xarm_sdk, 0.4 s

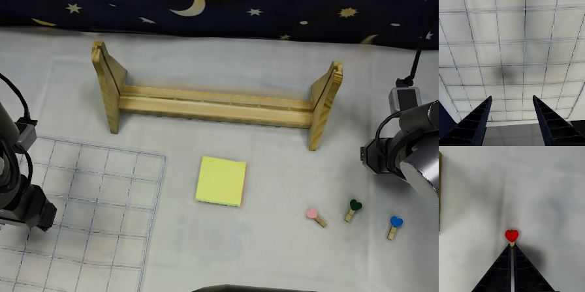R 432 -252 14, 34 3 -94, 10 -100 0, 6. L 263 320 89, -8 1 -100, -11 -99 0, 65. Camera 137 14 876, 33 2 -94, 7 -100 0
right.set_servo_cartesian([432.3, -252.4, 14.2, -179.9, -20.0, 5.6])
right.set_gripper_position(51)
left.set_servo_cartesian([263.4, 319.9, 89.2, -179.9, 4.8, -6.2])
left.set_gripper_position(534)

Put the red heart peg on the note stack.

right.set_servo_cartesian([421.7, -253.9, 44.3, -179.9, -20.1, 5.6])
right.set_gripper_position(18)
left.set_servo_cartesian([263.4, 319.9, 89.1, -179.9, 4.9, -6.2])
left.set_gripper_position(541)
